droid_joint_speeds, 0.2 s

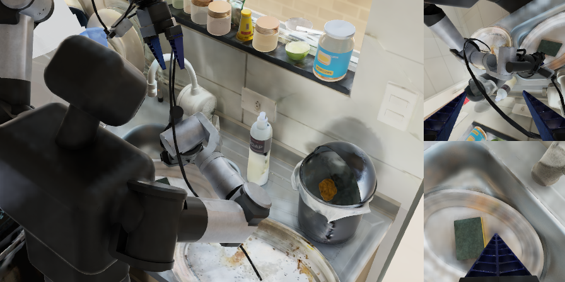R joints -58 -25 53 -100 -43 76 -69, 399 71 125, 33 41 -85, 79 -61 1, 0. L joints 38 159 79 -69 162 92 -117, 330 25 549, -21 -49 -84, 27 80 -53, 103. Camera -408 -661 1285, 57 43 -70, 61 -79 0

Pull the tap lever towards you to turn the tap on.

[-0.03, -0.46, -0.85, -0.10, 0.12, -0.45, 0.14, 1.00, 0.00, 0.00, 0.00, 0.00, 0.00, 0.00, 0.00, 0.00]
